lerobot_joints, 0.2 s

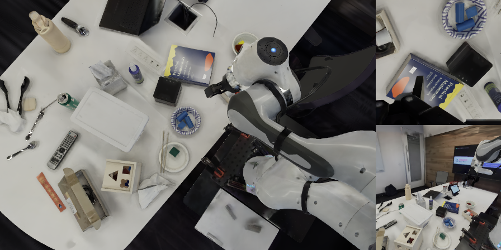R joints -16 -46 -7 -164 1 127 10, 320 -112 449, 18 5 -98, 53 84 14, 88. Camera 258 185 1269, 10 -16 -98, -81 -58 1
{"j1.pos": -16.0, "j2.pos": -45.5, "j3.pos": -7.2, "j4.pos": -163.5, "j5.pos": 0.5, "j6.pos": 127.1, "j7.pos": 10.5, "grip.pos": 100}

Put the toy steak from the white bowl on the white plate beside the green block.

{"j1.pos": -20.4, "j2.pos": -37.2, "j3.pos": -8.6, "j4.pos": -161.3, "j5.pos": -1.5, "j6.pos": 132.6, "j7.pos": 12.9, "grip.pos": 100}
